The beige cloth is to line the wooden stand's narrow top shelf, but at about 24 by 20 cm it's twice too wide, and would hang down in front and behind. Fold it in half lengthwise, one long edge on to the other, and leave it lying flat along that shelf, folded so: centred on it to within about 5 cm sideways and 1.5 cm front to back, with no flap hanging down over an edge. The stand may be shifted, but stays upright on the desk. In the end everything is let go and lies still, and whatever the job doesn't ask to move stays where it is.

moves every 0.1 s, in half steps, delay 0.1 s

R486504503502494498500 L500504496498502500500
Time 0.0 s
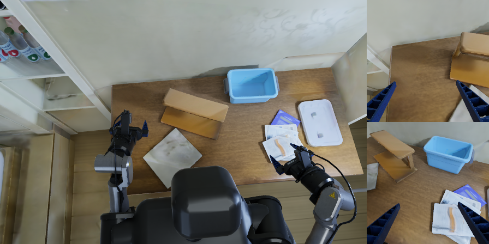C572 R598768308463559572588498547101e593741202 L439772344506560580600500492101e434766236

R472508505502488496500 L499508494498504502500
R441518509503476490492e510492501 L497518486496510504492e444486483
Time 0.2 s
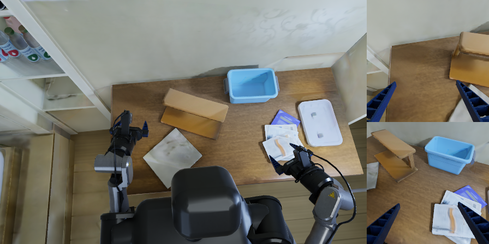C572 R597769308462559571587497549101e593741202 L439773343507560580600500491101e433766235

R417526514505466486492e514492505 L496526480492514505492e424480477
R391536514504456482486 L494538472489520509486
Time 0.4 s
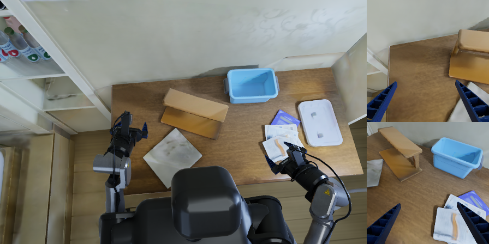C572 R590771309458560568582492557096e594741203 L439774342510561579599501487096e428765234

R377540519506450479490 L495538470489522509490
R367538522506446481486 L493540468489520509486e442474475
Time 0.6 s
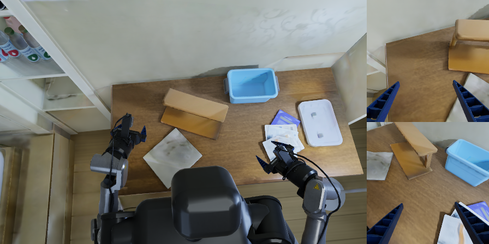C572 R579775311452562562571485569088e595741205 L439778339514564575598504479087e421763231

R367536522506446481491e534512563 L491538471491520507491e438470475
R367536522508446479486e535512577 L495542468489522507486
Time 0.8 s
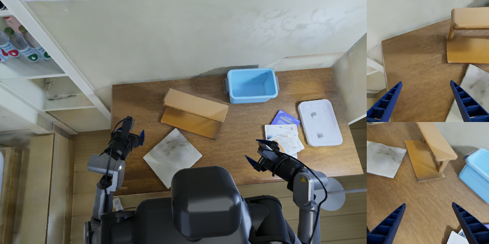C572 R566779313446565554555479581079e598743211 L438781336517567572596506472079e416760229

R369538520508446479491 L493542468489522509490
R368536524508448479487 L497540470489520509487
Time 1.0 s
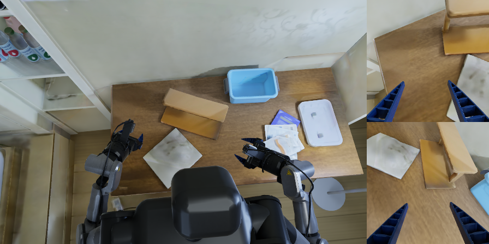C572 R554783315442568545537473589071e601745219 L438785333521570568593507464070e412758227

R370536528506448479491 L499540468489520507491e461472487
R372534534506450481488 L503540470491520507488e461470489
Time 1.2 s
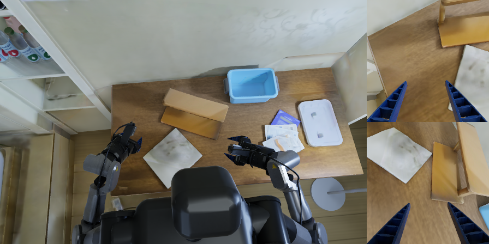C572 R541788317440572536519469593063e601748230 L438789330524573564590508457062e409756226

R375534539509452483492e479514644 L503542468491518507492
R373536544509454483490e463506648 L511542467491518507490
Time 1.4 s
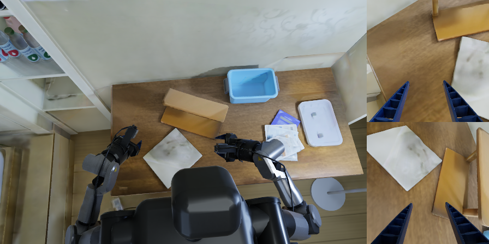C572 R529792321440575527501467594056e599750244 L438793327526576560586509450055e405753225

R380538547506454481493 L511540469491518507493
R378534549506456481490 L511540471491518507490
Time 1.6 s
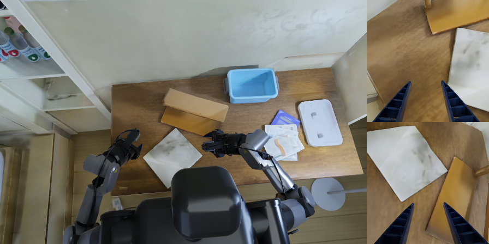C572 R517796325441579519483465592050e595751258 L439797324528578556583510444049e404752225

R376532549507456483493 L509540471491518507493
R376534547507456483490e395472622 L511540471490518505490e482486504
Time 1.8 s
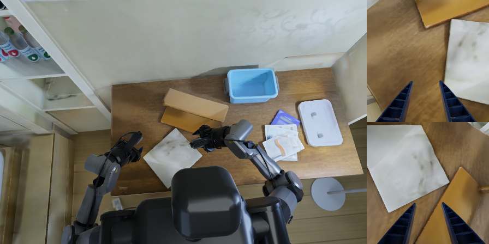C572 R505800329444582512467465588044e586751271 L440801321530581551579510439043e403751225

R380536549507458483493e384458613 L511538471490518505493e482486506
R400538547507464485492 L514542477492516505492
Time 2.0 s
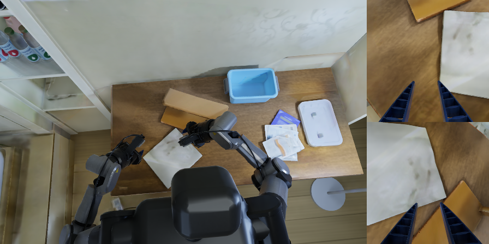C572 R493804334447585505452465581037e575748282 L441805318531583546574509434037e402750225

R416540546505472488495 L516546480494512505495
R447542539503482492500 L517546488496508502500
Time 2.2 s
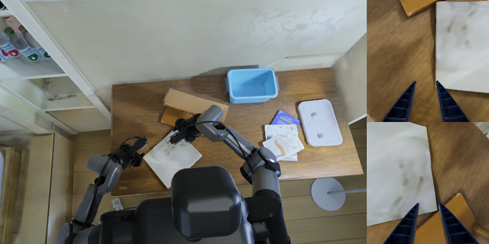C572 R483809339451587501441466573033e564745290 L443809316532585543570509430032e401750226

R469540533501490494500 L518542494
R490532521 L514530499
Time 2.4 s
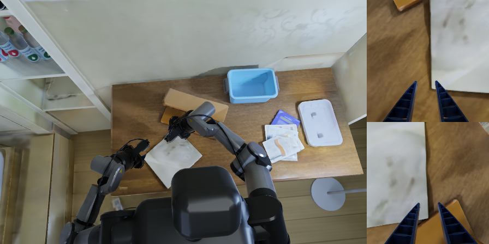C572 R479813342453588499436467569031e555742294 L444814315532585541569509428030e402751226

R493520513 L512522499
R499508506 L506512499
